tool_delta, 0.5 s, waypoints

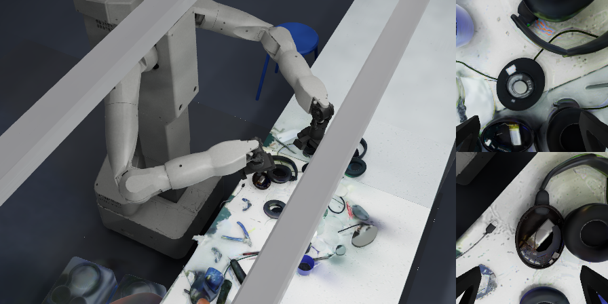R 112 1709 1372, 8 96 28, 95 -16 27, 89. L 334 1704 1474, -9 99 -7, -62 0 79, 89. Base. Camera 1813, 0 76 65, 100 0 0

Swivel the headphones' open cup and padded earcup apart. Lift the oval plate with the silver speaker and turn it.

R500500500 L500500500 B517500500
